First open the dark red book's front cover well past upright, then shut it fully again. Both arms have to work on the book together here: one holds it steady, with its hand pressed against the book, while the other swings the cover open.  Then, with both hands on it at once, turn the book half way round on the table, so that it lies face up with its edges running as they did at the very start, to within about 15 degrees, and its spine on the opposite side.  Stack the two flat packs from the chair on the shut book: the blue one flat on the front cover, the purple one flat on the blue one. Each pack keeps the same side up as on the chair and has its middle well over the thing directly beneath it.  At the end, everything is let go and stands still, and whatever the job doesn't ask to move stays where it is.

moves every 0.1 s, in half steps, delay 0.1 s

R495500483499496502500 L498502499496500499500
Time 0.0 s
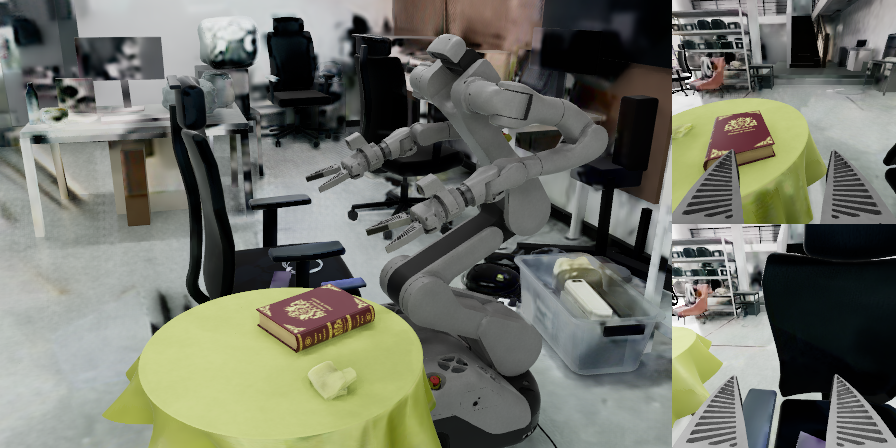C519 R482646763412535467465498593119e638598800 L518645640413535464464506593119e679594695

R491500467500490504500 L494502500492500497500
R487506438499480508500 L491506497485500494492
R484510417498476510500 L488510493477500492492
R477512394500470513492 L484512490473498488486
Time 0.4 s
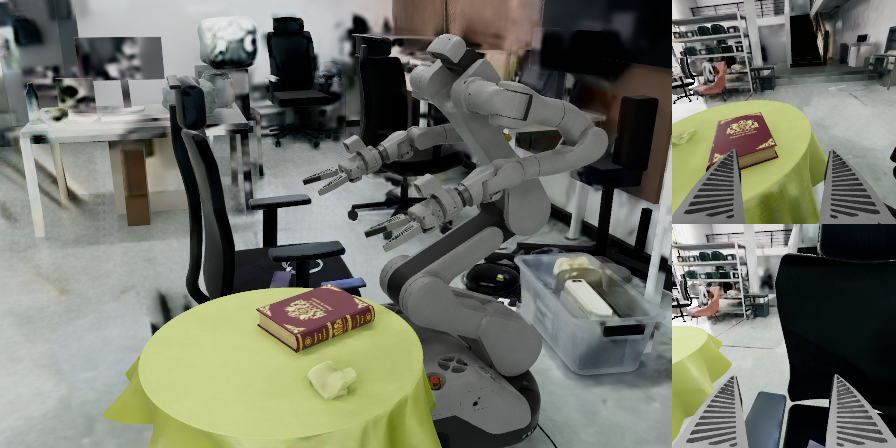C519 R481647755414532460456497590119e634604803 L516645639414534461464515592113e678597693

R475514376501464515492 L483514489469498486491
R475518371501462515481 L484512486464498487486
R477518372501462513486 L484514486465498485491
R479516373503462514476 L482516485465498485486
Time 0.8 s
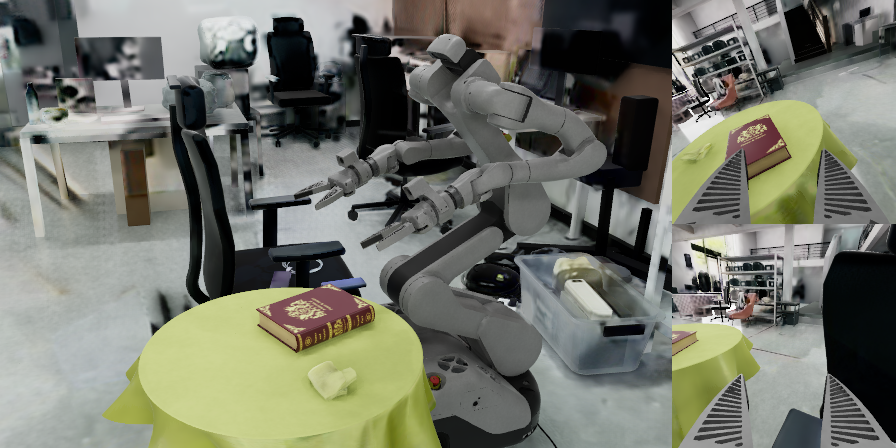C519 R477652732424525440437493577098e620620807 L513648637418532452465539585093e675605687

R479518373503462514484 L483514483464498487492
R480516373503462514474 L483516483464498487486
R480510373501464515483 L485516482465496485491
R480508373501464513473 L485514482465496485486
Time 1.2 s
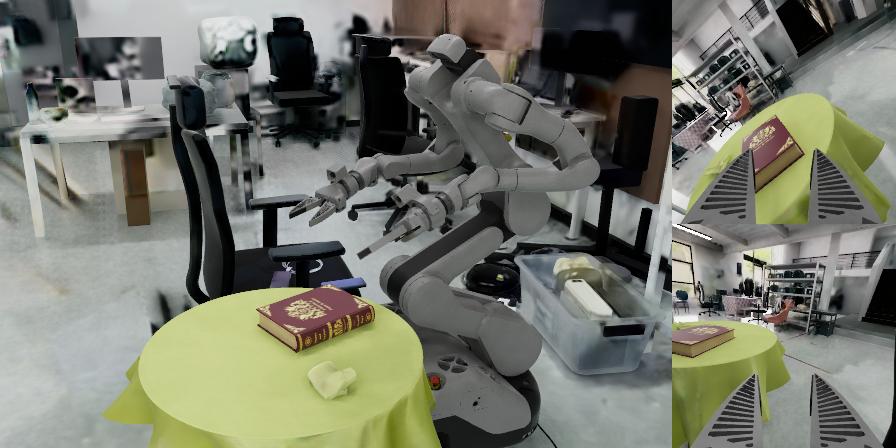C519 R474657706441521422419486557063e600634807 L510652635422527443469562572074e668615682

R482506376503464514484 L483514481465496485491
R482502376505466515474 L483514481465496485486
R484500375503468514484 L484512479464496487491
R486498376504468512479 L484512479464498487486
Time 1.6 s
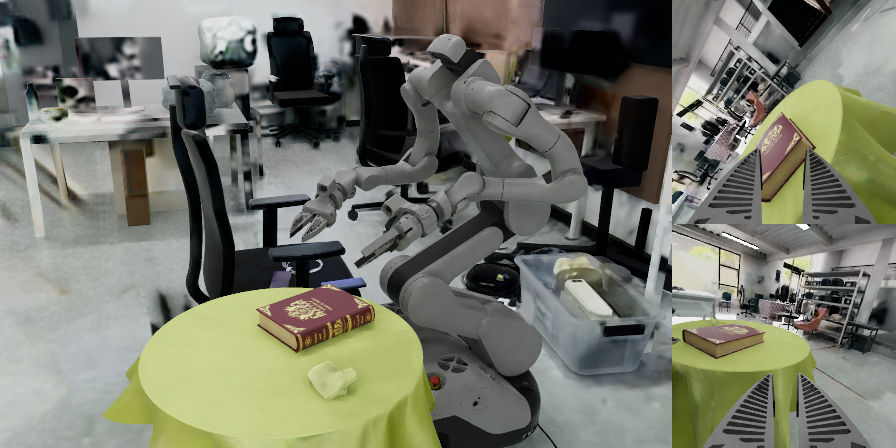C519 R472661681461520410409479535026e577643801 L507655632426520436475580554055e660624679

R486498376507468511489 L485514482465498485491
R489496374510470512490 L485514482465496485487
R489496372510472512500 L485514482465496485492
R493504374514474509496 L483512481470496489490
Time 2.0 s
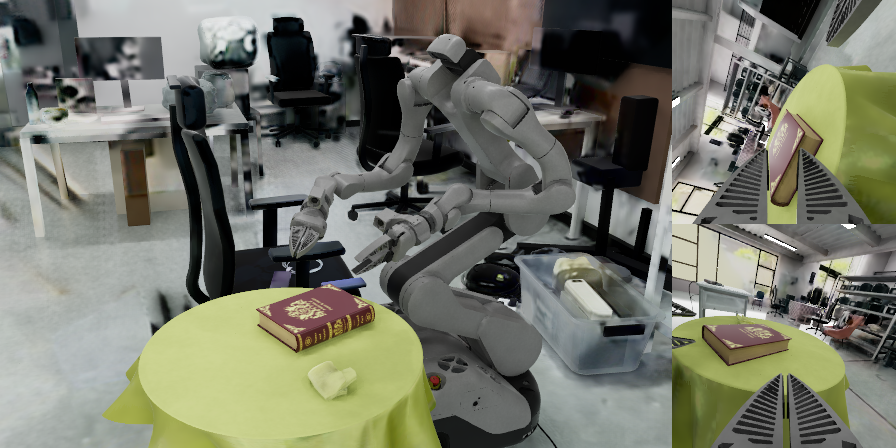C519 R472663656480524405405472513002e556645788 L504659629429511431483593532036e652631677

R497508375518476509500 L484510479474498490495
R499514387519480507500 L483506481481498493495
R498518395517484506500 L483506481489498496500
R501522417513490505500 L487504484
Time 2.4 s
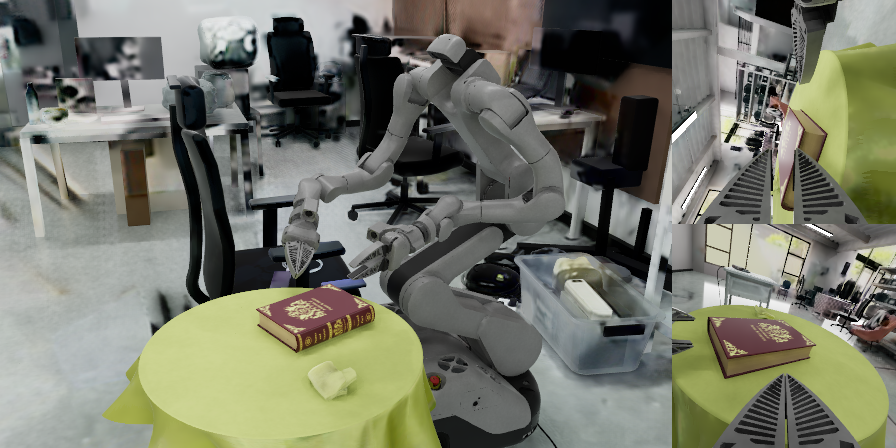C519 R473668633495535407406468493000e539640771 L501661625430504429489598517028e645635675

R503520435509494503500 L490502486
R501518462 L495502490
R499512478502500501500 L498504495
R499508491 L501504498
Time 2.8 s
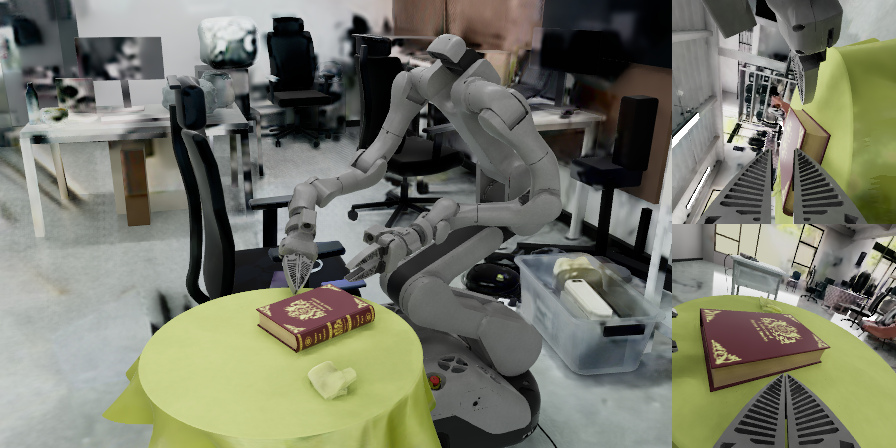C519 R474672622497541409406467488000e534635761 L499661623431503428489598515027e643636674

R502502494
hold
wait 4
R505498491
R513498483500498500500
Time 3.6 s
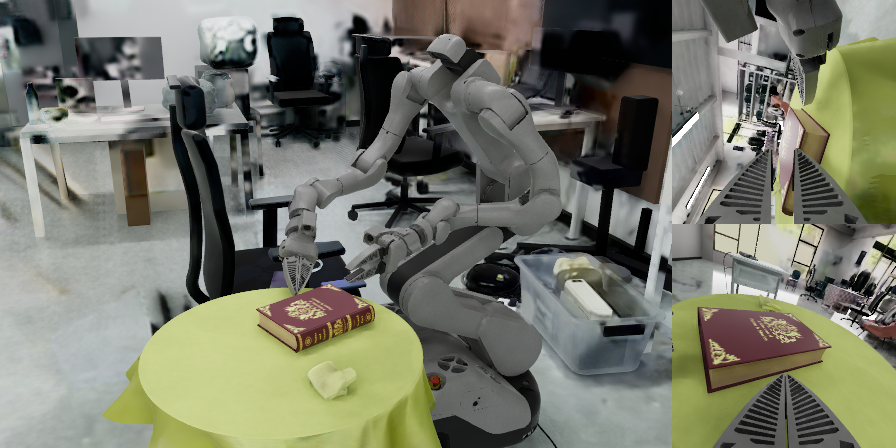C519 R474673621497541409406467488000e534634759 L499662623431504428489598516027e643636674

R512500473
R507500464
R504500472
R502500482
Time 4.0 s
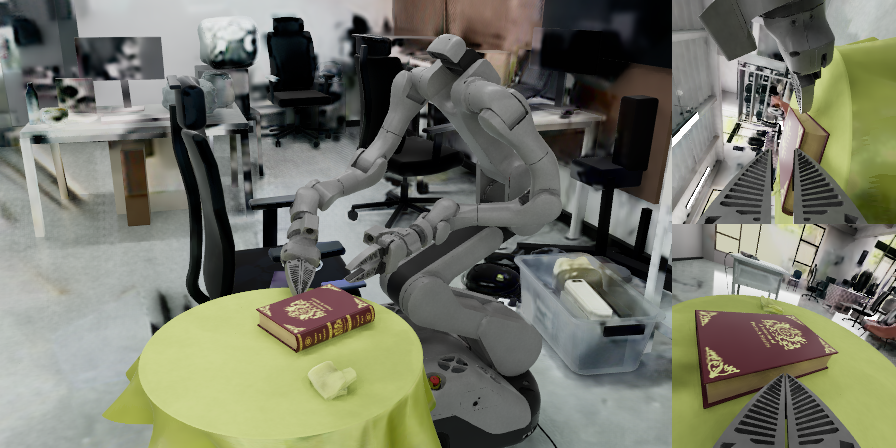C519 R476674616498541409406467487000e534633756 L499662623431504428489598516027e643636674

R500498494
R499490497
R499482497
R499474497
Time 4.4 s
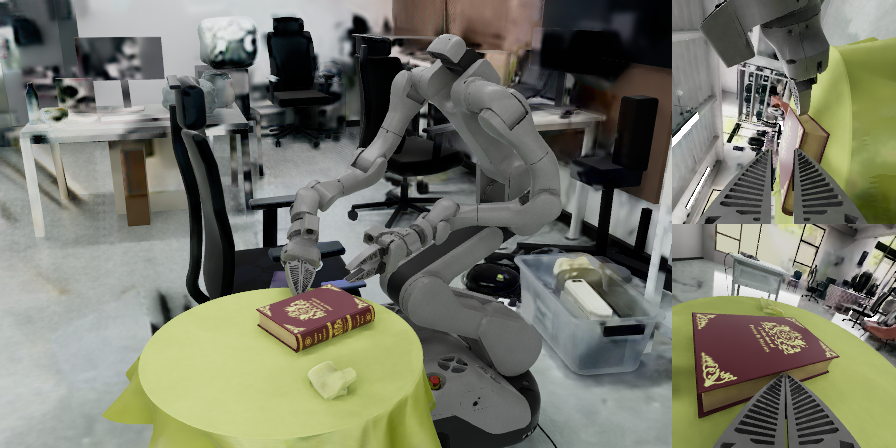C519 R476673614498541409407467487000e534632754 L499662623431504428489598516027e643636674

R502458490
R502446484
R503464469
R504486459
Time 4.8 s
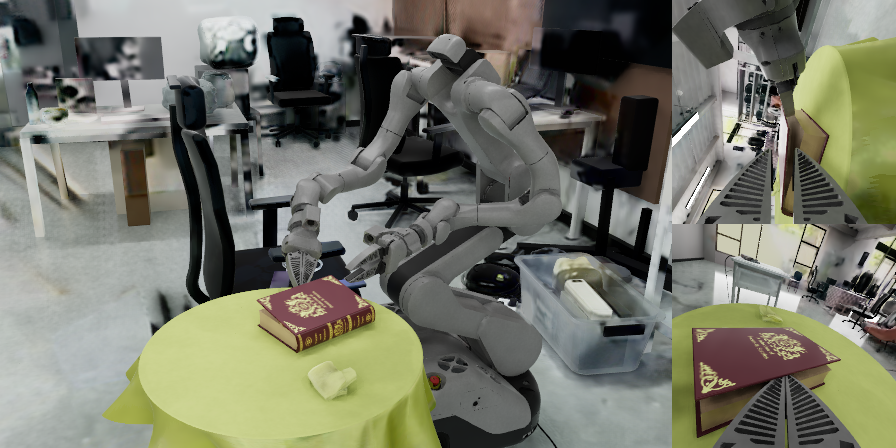C519 R477666612498541409407467487000e533631753 L499662623431504428489598516027e643636674

R504504465
R505508476
R502512490
R501514496
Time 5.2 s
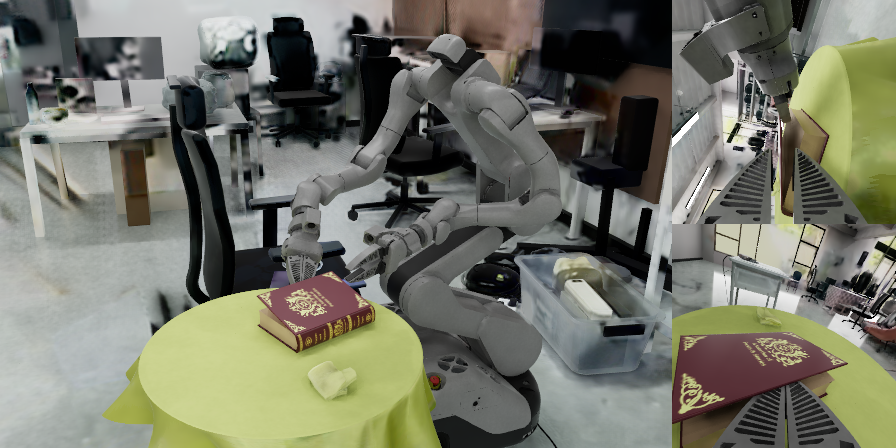C519 R477666606498541409406467487000e533628748 L499662623431504428489598516027e643636674

R500508500
R500504500
R499504502
R501504503
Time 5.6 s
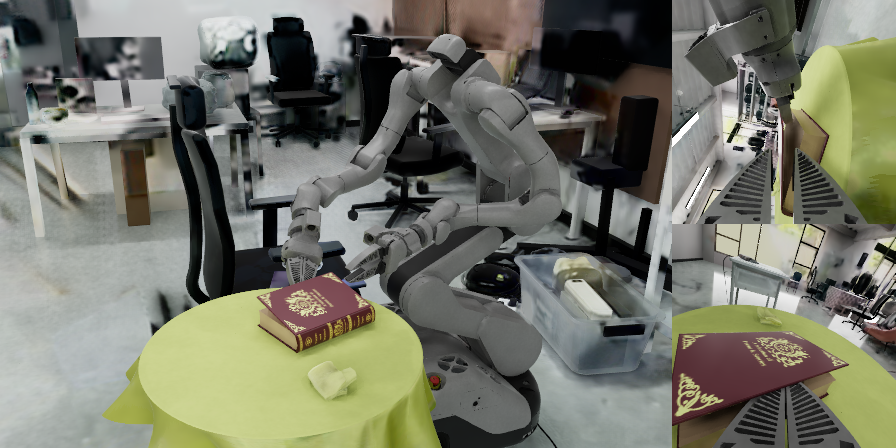C519 R477667606498541409407466487000e533628748 L499662623431504428489598516027e643636674

R501504503
R499504502
R502504501
R502504501
R502504501
R502504501
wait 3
L490498492
L483496483
L468492471501502503500
L459494466
L460496470501500503488
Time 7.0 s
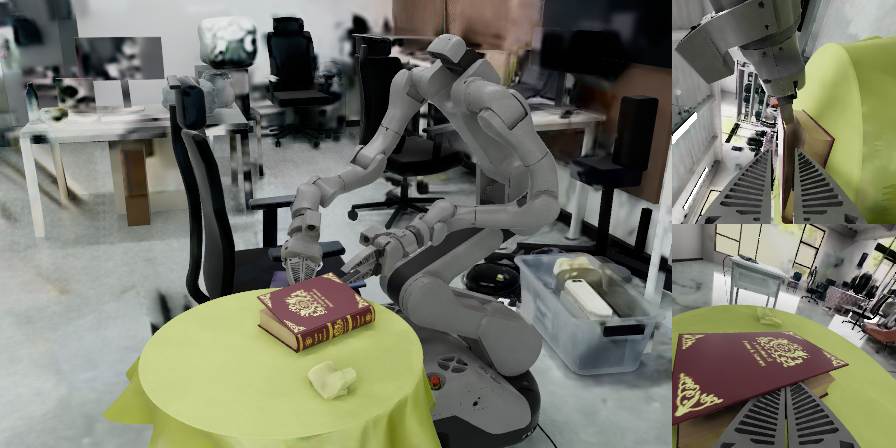C519 R477667606498541409407466487000e533628748 L495662619430504429489598517027e640637672

L467500475502500501488
L481496482505500504490
L492490486508500507500
L506470485524500517500
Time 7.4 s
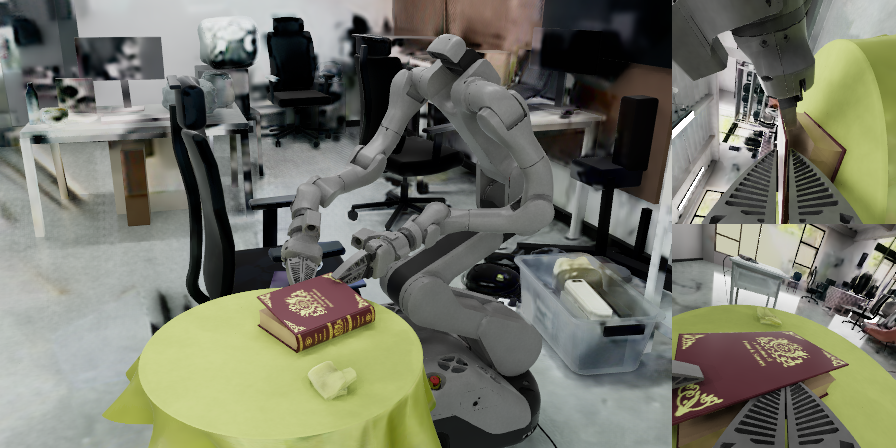C519 R477667606498541409407466487000e533628748 L490662615430505429487597520012e637638670

L516454480535498528500
L524440475546498538500
L531434469552498545500
L537430463553498547500
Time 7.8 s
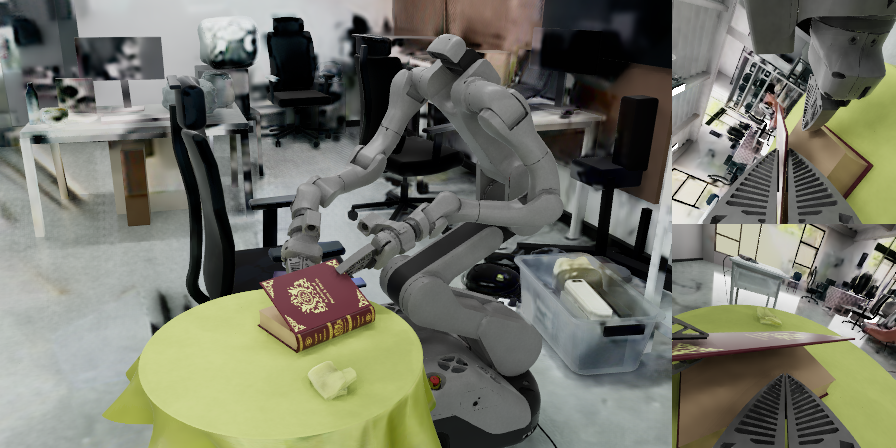C519 R477667606498541409407466487000e533628748 L495650607429510430464580548010e646634674

L539438459554498545500
L543446452556498546500
L545452448555498548500
L548464445555498548500
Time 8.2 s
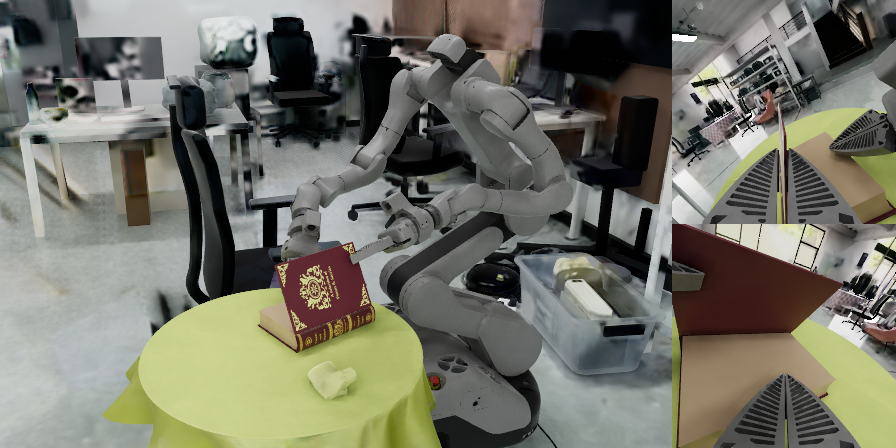C519 R477667606498541409407466487000e533628748 L502639598426513434445545570010e654629682

L547472443555500548500
L547484441553500547500
L545498440553498547500e497502509
L543514441556498546500e499502491
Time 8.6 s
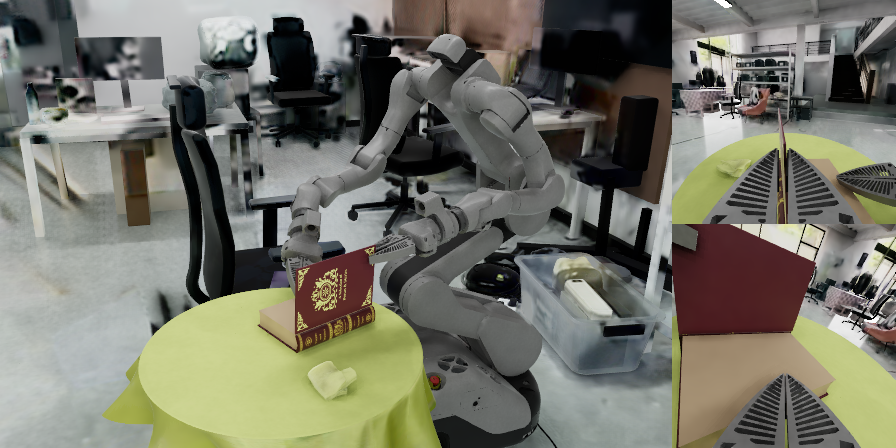C519 R477667606498541409407466487000e533628748 L513633585421512440439495579010e655627692

L540524442554502543500
L536536449553502541500
L533546457553502541500
L521544472540502530500e500504477
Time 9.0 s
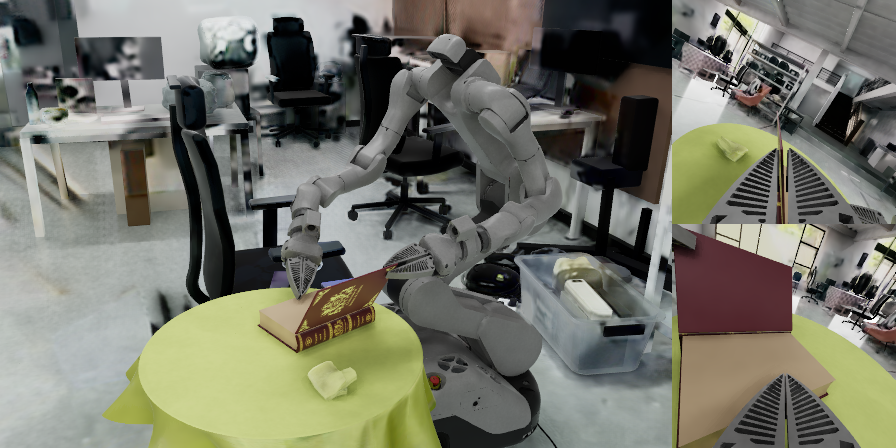C519 R477667606498541409407466487000e533628748 L525638571417507444451443565010e654629689

L513538483528502517500e510496474
L507522494512500507500
L503514497
L499506502
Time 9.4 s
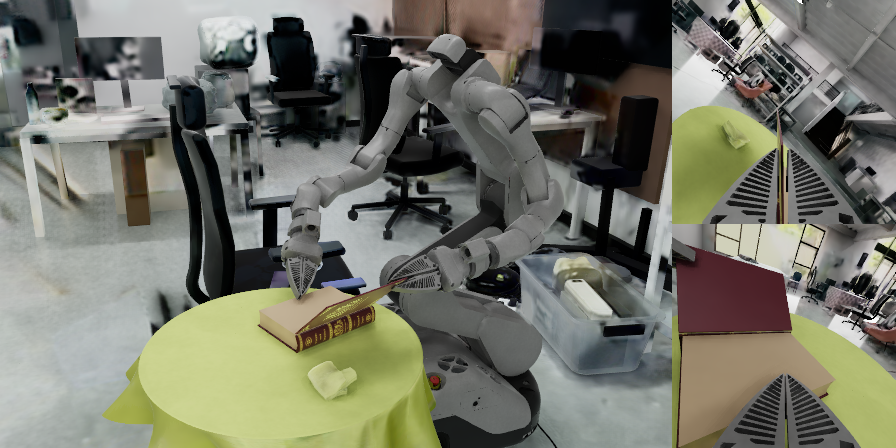C519 R477667606498541409407466487000e533628748 L527643568416507446456432558010e654629686

L499506502
L497504501
L497504501
L499504502
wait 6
L495496509492502493500
L487490519483502483500
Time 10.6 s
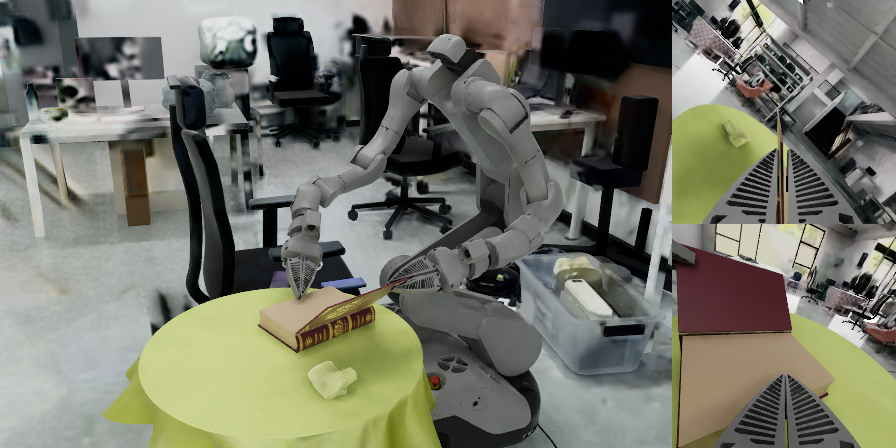C519 R477667606498541409407466487000e533628748 L526644569416508446455433559010e654629687

L474472535465500472500
L463460548452500463500
L458458555447502459500e536470488
L455462558445502458500e538470473
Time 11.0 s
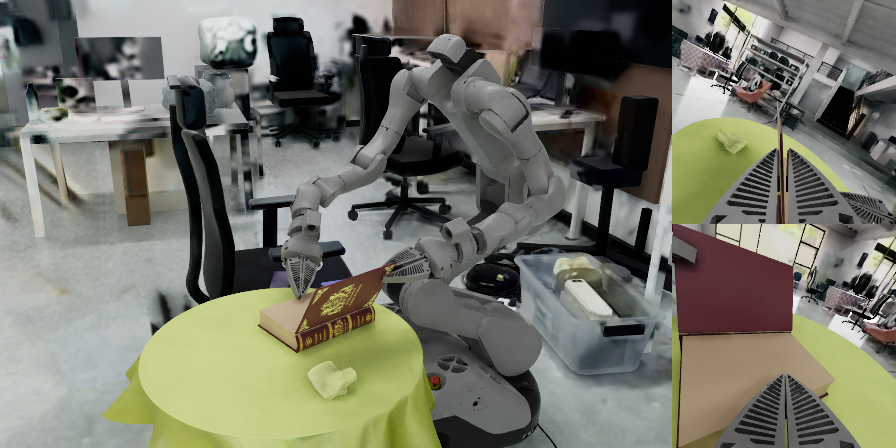C519 R477667606498541409407466487000e533628748 L519639577418512443444461573010e656627688

R499504502 L453472564443504458500
R499504502 L451480565443504458500
R499502508 L449492562442502460500
R496500516 L449502562445502458500
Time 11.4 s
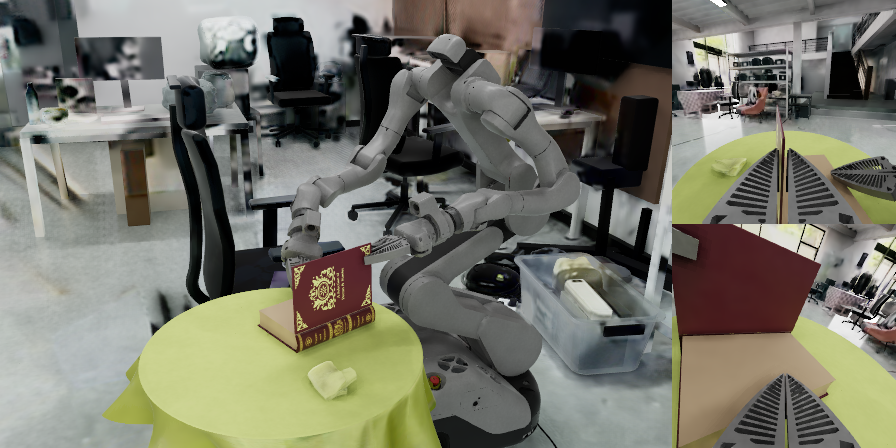C519 R477667606498541409407467487000e533628748 L508635592422513439440511579010e660624681

R491500535e493518536 L451516559445502458500
R487500553501502498500e493524549 L453520553443500458500
R487498559501506492500 L457534546443500458500
R489494558500510483500 L461540537443500458500
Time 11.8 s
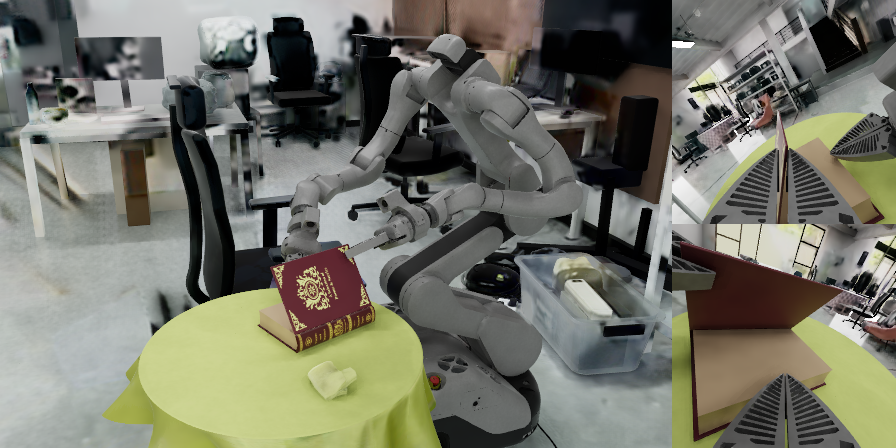C519 R476667613498541409406468488000e533631754 L497640606425511435451557566010e654627668

R494492534498520459500 L467550526445498458500
R499494515499530440500 L472552518445496458500
R505496498499536427500 L482552508450496462500
R507496492499538421500 L487550501453496466500
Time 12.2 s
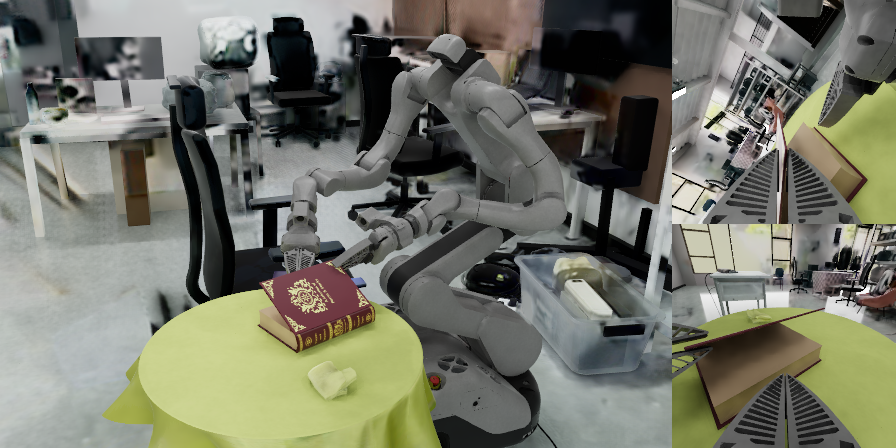C519 R475668620496542409400500504000e537633754 L490653615428507431473589538010e639634657

R507500492500538419500 L497548501460498468500
R507504492502538420500 L506546502465498472500
R508508495503538422500 L523534508475498480500e492510521
R511506493502536426500e507452441 L533528514484498486500e515508535
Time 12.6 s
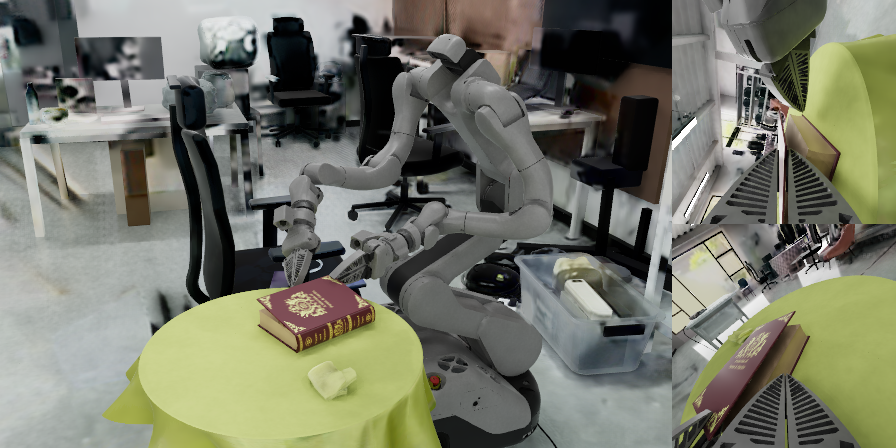C519 R474670621495547412426557535000e543627741 L490663617429502429493599510010e629637654

R514504492501530434500e489468471 L534520517493500489500
R503506497502528441500 L530508511497502490500
R497510501503528446500 L523484485500504489500
R501514503504528448500 L515474469500506487500e538472473
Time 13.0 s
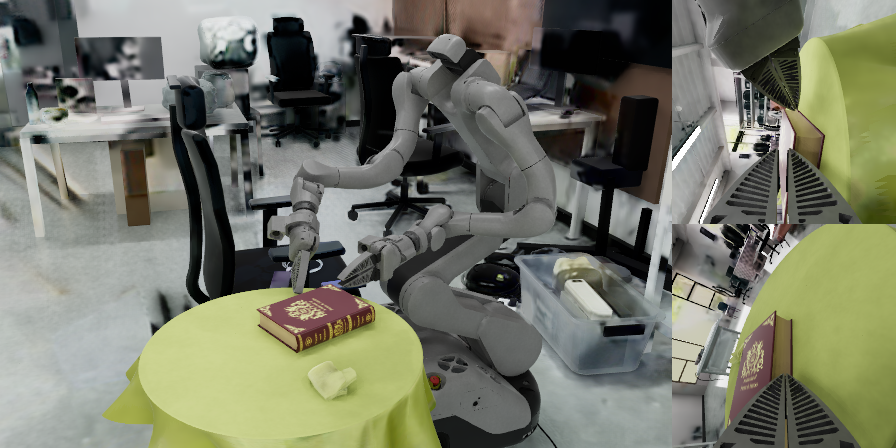C519 R478672620499549413462580546000e542622736 L495666620429505430500600507010e633636655

R500516506504532455500 L508466437504510482500e546454449
R503520510502534460500 L502480426513514477500
R511518510500534477500 L495478420510516478500
R508512514502534490500 L493492421512518479500
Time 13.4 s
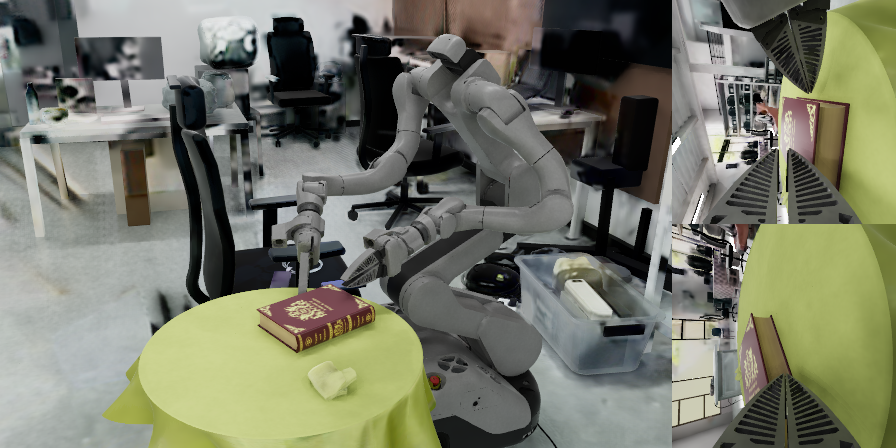C519 R481674620494551414499586551000e549625737 L497661603426519436514598512010e641624642

R507506515500532496500 L491498426511516481500
R505502515499532497500 L490500435511516481500e526422452
R505504515501530498500 L490502435511516481500
R504504518501530498500 L491504431512516479500
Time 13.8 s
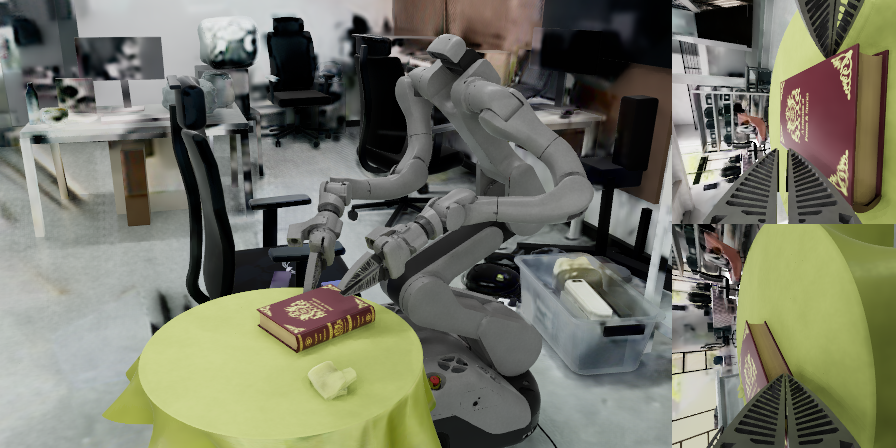C519 R484673621480551416509586550000e564630741 L495659589423531444526595517010e645609630

R503502520501534498500 L490510424513518477495
R503500520500538500500 L487512419513518477495
R499500521500534500500 L489536430511516481495
R495502519501528498500e536504518 L490550439509514482500
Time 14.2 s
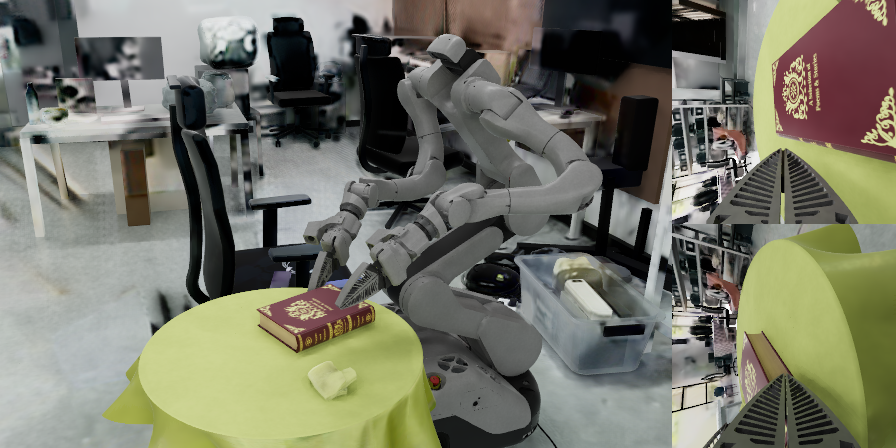C519 R487673622462551423519586547000e579631744 L494663574423547456542588521000e645598624

R488500515500518500500e508512520 L494562464506508489500
R484502513500508500500 L494560483503504497500
R483500511 L496550499
R487496506 L497528497
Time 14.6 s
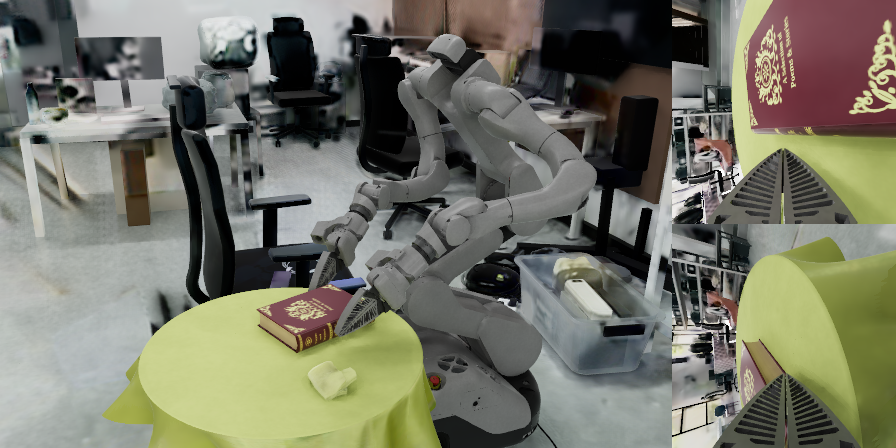C519 R487673624456551426524586546000e582632747 L494676569425554462549584522000e641596620

R488496504e481516517 L496512499
R490496505e481516517
R484498509 L496496500
R492498504 L497498501
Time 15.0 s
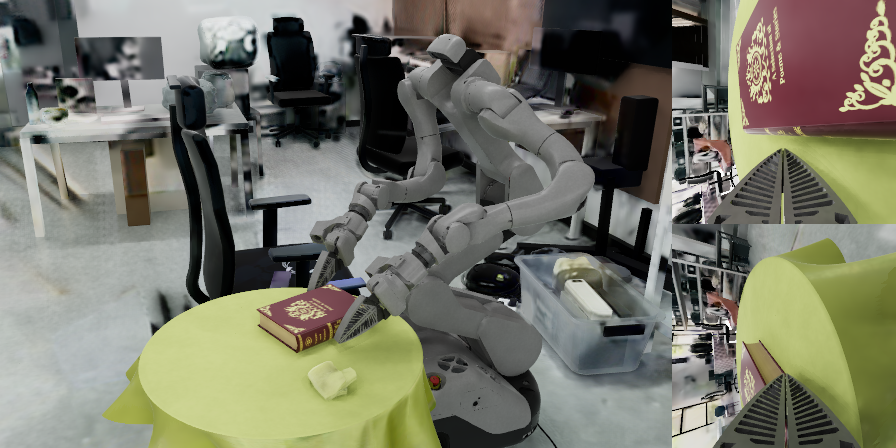C519 R486673624455551427524586545000e580633749 L493679568425554462549584522000e640597620

hold
hold
hold
hold
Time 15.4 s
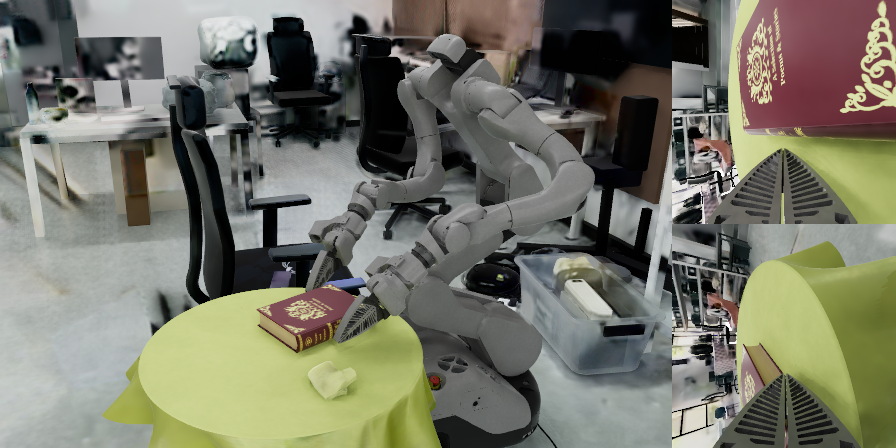C519 R485673624455551427524586545000e580634749 L493679568425553462549584522000e640597620

hold
hold
hold
R504500495 L497500503
R507504492 L495502509
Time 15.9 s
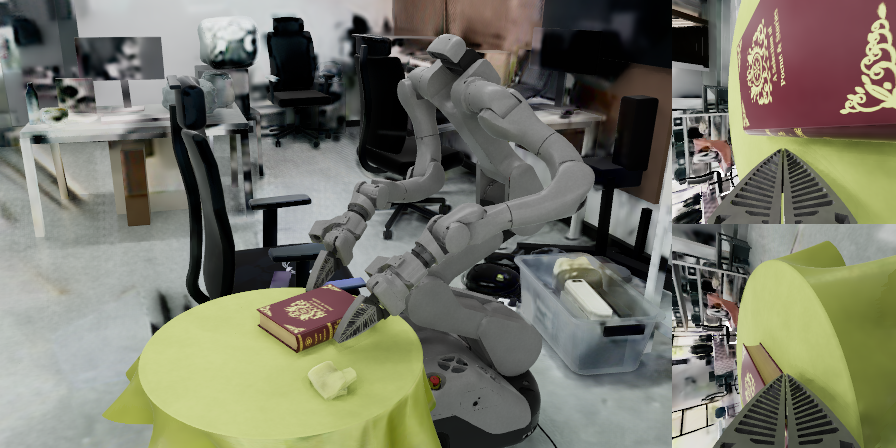C519 R486673624455551427524586545000e579634749 L493679568424553462549585522000e639597620

R512508491 L488504510
R514510492e482516521 L485502507
R521508495e481520527 L475496497498502499500
R512512507 L469492491
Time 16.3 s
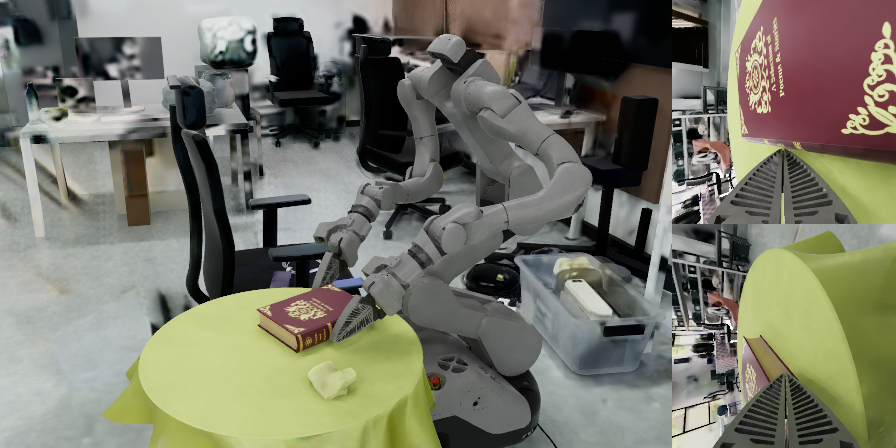C519 R489674622455551426524586545000e579635751 L490680570424554463549584522000e637597619

R524502505500504500500 L462490486498512499500
R535498502500506500500 L458490487498520499500
R543496499500508500500e513506517 L455490490498526499500
R542496496501508498500e505508517 L453490494500528500500
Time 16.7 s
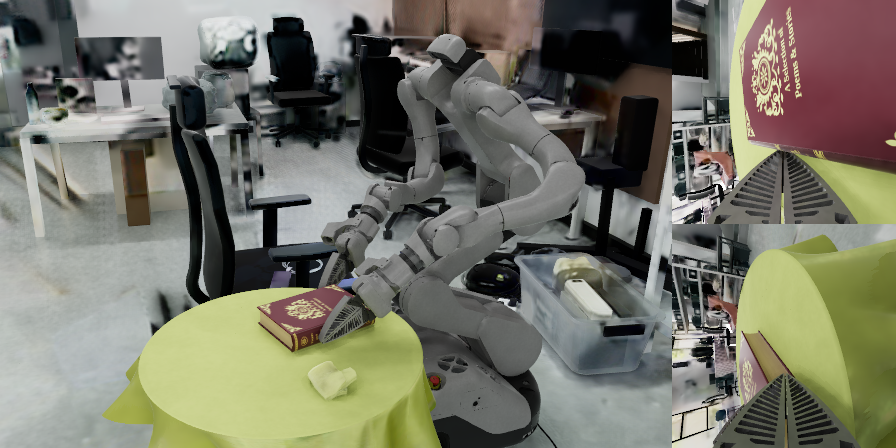C519 R494673622453551428525586544000e581636753 L484679568422554469551584517000e631595616

R528498500500508500500 L456488499500530500500
R524496498500508500500 L457486501500528500500
R530496494500508500500 L456482503500526500500
R531496492500506500500e504498500 L456480505499524502500
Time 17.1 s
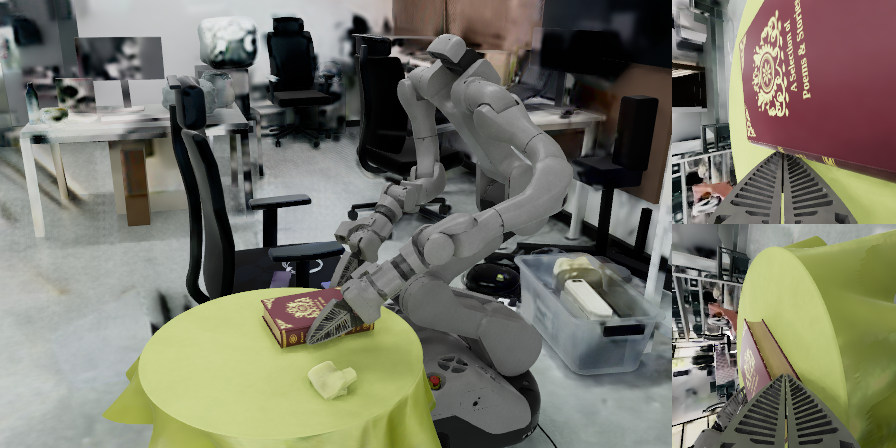C519 R500672622449551431527586543000e583636754 L477680570418555485555583508000e622592612

R531498492500506500500e495502502 L457476508499524504500e450508490
R519498494500506500500 L459478508497524501500
R517498494500506500500 L463486514500522500500
R521494490499506502500 L464484517499522502500
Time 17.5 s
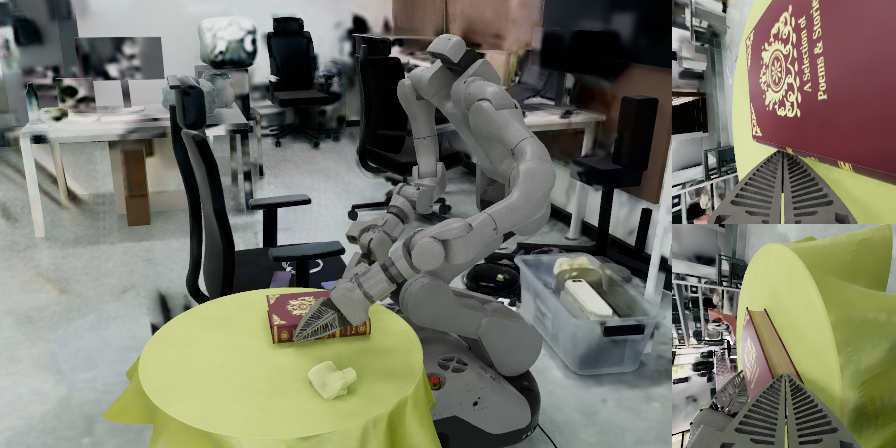C519 R506672620446551433529586541000e584635753 L471678573417555499555583499000e612592609

R525496490500506500500e501494492 L465486519497522501500
R525496490500506500500e495496492 L465486521497522501500
R515496495 L470488519500520500500
R514500497500504500500 L475490516500518500500
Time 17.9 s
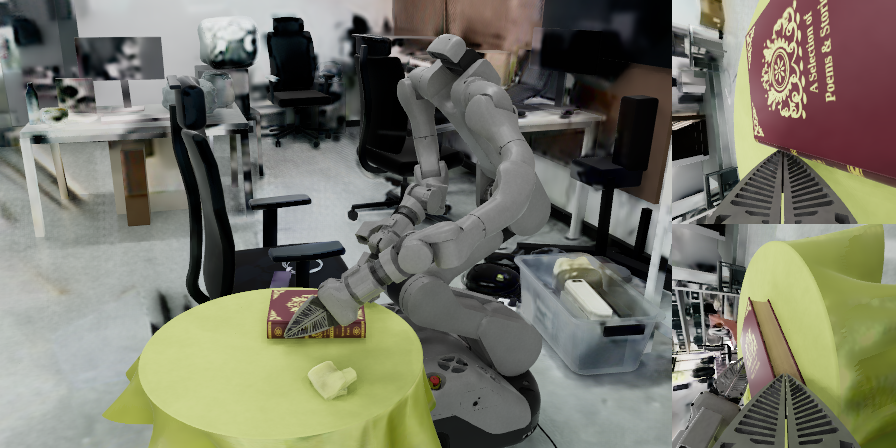C519 R511671619443551435531586540000e585634752 L467678577418556511555583490000e600592608

R510502502 L487494506500512500500
R505504508500504500500e490504503 L501500498501508498500
R475502521e472516513 L534504483500500496500
R443502532 L560502469500492496500
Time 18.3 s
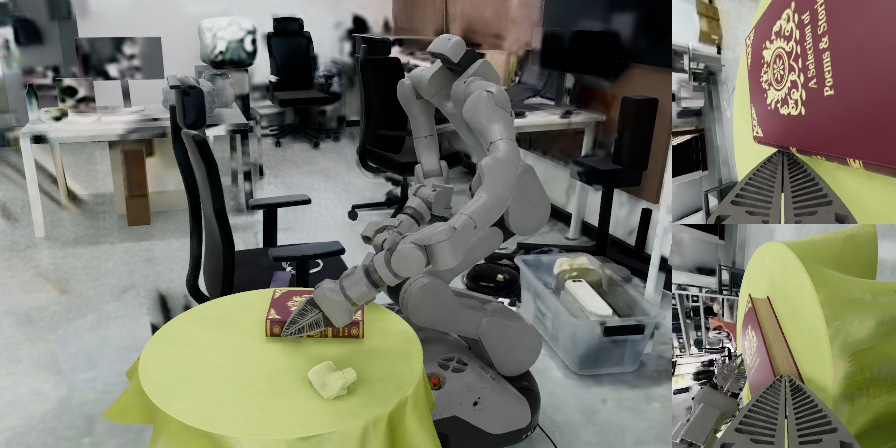C519 R511671620442551436532586539000e584634752 L468677578419557517555582487000e594589607

R410496531 L596512469498492493500
R395492525 L618518473496494492500
R384488519 L625518480498496493500
R388488516 L626522487498500493500
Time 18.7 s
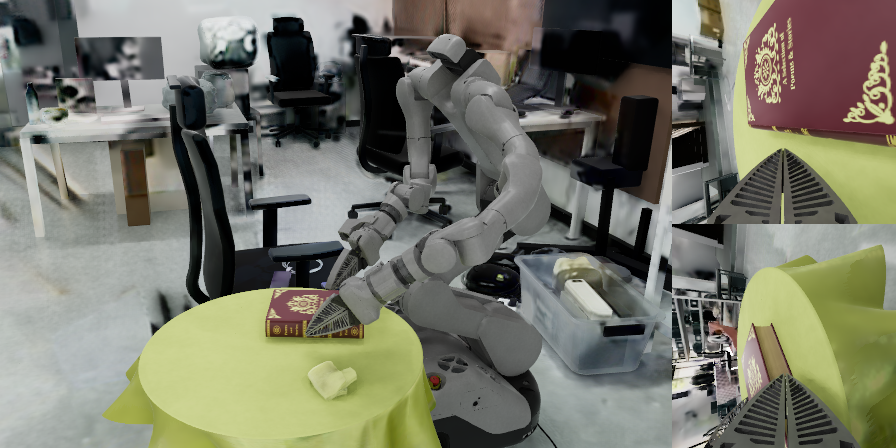C519 R495671625442551437533586539000e576638755 L483675573419557513556582489000e605586607

R411492510 L602522495500498494500
R431494507 L578520503e555494512
R449496505501496503500 L559524502500494496500e557508514
R454498504501494503500e453506511 L555538514502494494500
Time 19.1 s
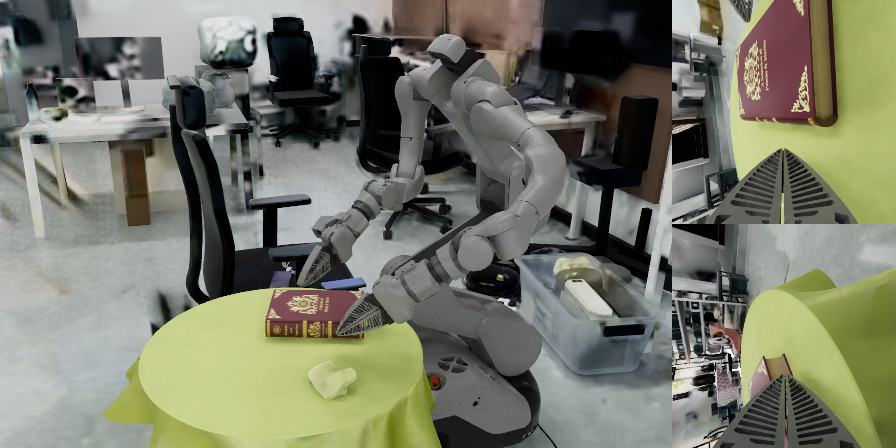C519 R479670627442551437532586539000e566639755 L497673570418556511555583489000e617581608

R456498503499492502500e453506512 L549538512502490494500
R454494504501492503500 L537520503501488498500e559520519
R456494503501492503500 L538526506501486496500e566532524
R459494502499490502500 L537528505503484497500
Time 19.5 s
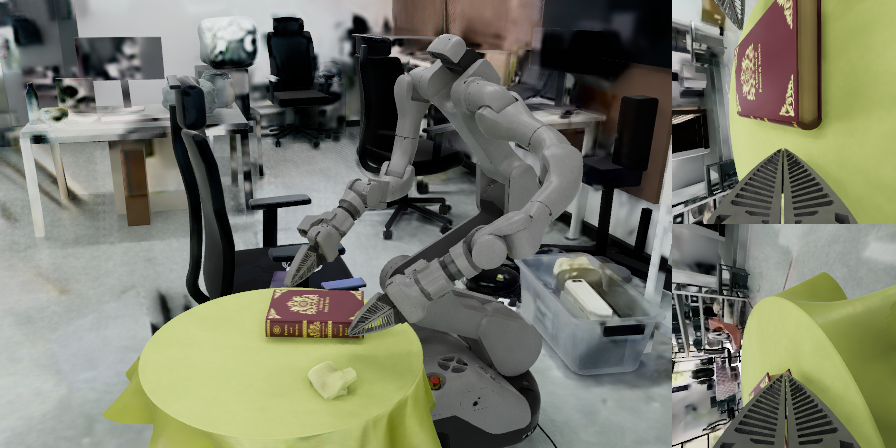C519 R471670628445551434530586541000e558639757 L503674570417556505555583493000e628583612

R456496499499486502500 L535524504503480499500
R455496496501484503500 L532518505503476499500
R451492482500478504500 L535520509501468498500
R451490471500474504500 L534520511501464498500
